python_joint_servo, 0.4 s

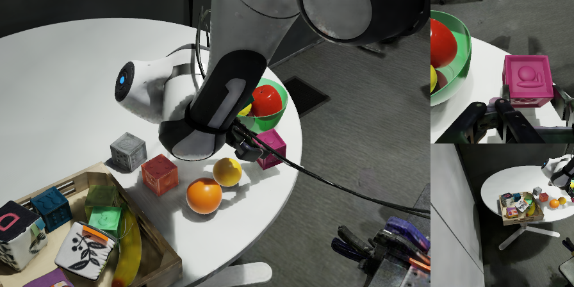R joints 4 43 -8 -105 -39 115 -32, 509 -181 83, -40 -63 -67, -84 54 -1, 51. Camera 121 525 824, 42 -60 -68, -82 -57 0
arm.servo_j([0.072, 0.747, -0.141, -1.832, -0.677, 2.011, -0.563])
arm.gripper.move(0.051)

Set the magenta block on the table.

arm.servo_j([0.067, 0.713, -0.132, -1.873, -0.672, 2.057, -0.582])
arm.gripper.move(0.012)
